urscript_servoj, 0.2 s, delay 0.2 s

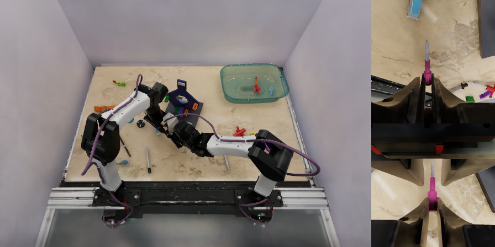R joints 59 99 55 9 11 2, 259 69 79, 56 58 -59, 75 -66 6, 12. L joints -27 106 84 -66 7 -76, 282 99 98, -3 -13 -99, 75 -65 7, 23. Camera -155 12 954, 48 0 -87, 0 -100 0
servoj([1.0281, 1.7281, 0.9515, 0.1530, 0.1894, 0.0416]) # right
rq_move(218) # right
servoj([-0.4742, 1.8477, 1.4695, -1.1439, 0.1251, -1.3248]) # left
rq_move(188) # left

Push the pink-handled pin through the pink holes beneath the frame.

servoj([0.9881, 1.6892, 0.8321, 0.2862, 0.1441, -0.0400]) # right
rq_move(255) # right
servoj([-0.4697, 1.8212, 1.5498, -1.2563, 0.0916, -1.2798]) # left
rq_move(165) # left
